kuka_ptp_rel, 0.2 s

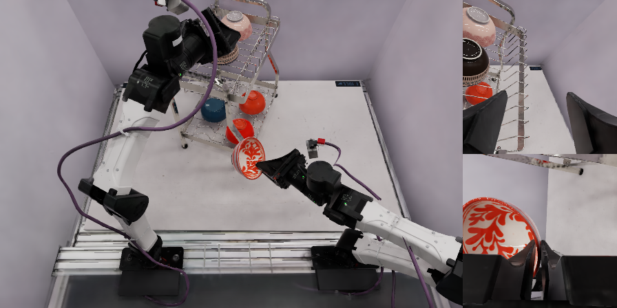R joints 51 47 33 2 11 76, 208 -42 261, 75 63 -21, 3 -35 -93, 7. L joints -29 99 128 -32 1 -35, 419 56 522, 87 -49 -6, -37 -73 57, 72. Camera -177 25 969, 51 2 -86, 0 -100 -3

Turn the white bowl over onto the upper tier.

R: PTP_REL {A1 -0.96, A2 -0.19, A3 -1.04, A4 5.43, A5 -0.11, A6 2.16}
R: GRIP(0.0)
L: PTP_REL {A1 -1.13, A2 -2.74, A3 -2.64, A4 -0.47, A5 0.81, A6 -4.98}
L: GRIP(73.3)
